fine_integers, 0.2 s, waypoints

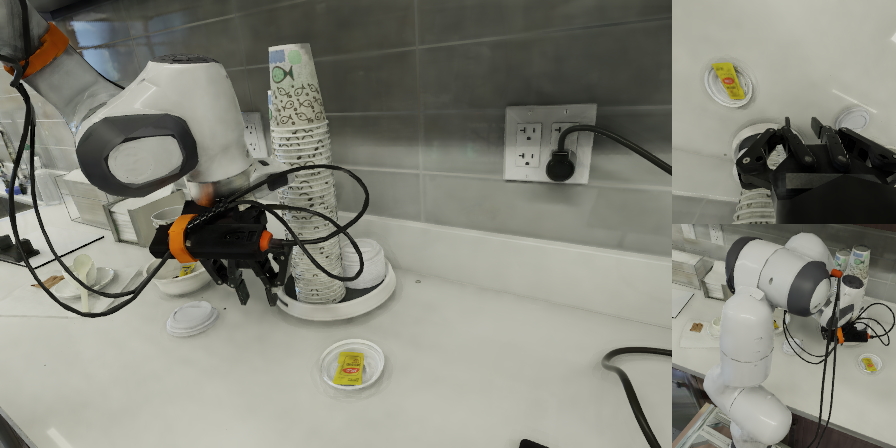R 507 -55 95, 13 8 -99, -50 87 1, 44. Camera 215 -515 423, 67 64 -39, 65 -75 -11
50711,-5486,9512,-7737,28952,740,4409

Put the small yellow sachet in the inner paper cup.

51054,-9871,8188,-8255,28467,888,4396
